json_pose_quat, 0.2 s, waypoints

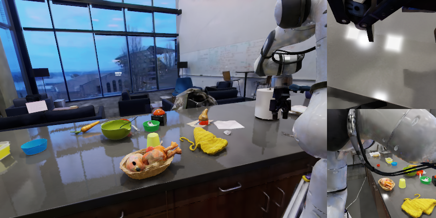R 229 -475 123, -12 18 -98, -28 -95 -14, 88. Camera 37 500 424, 73 -63 -26, -66 -75 -6
{"arm": {"position": [0.229, -0.475, 0.123], "rotation": [0.082, -0.985, 0.135, 0.070], "gripper": 0.088}}

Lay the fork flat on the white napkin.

{"arm": {"position": [0.204, -0.518, 0.125], "rotation": [0.046, -0.996, 0.065, 0.038]}}
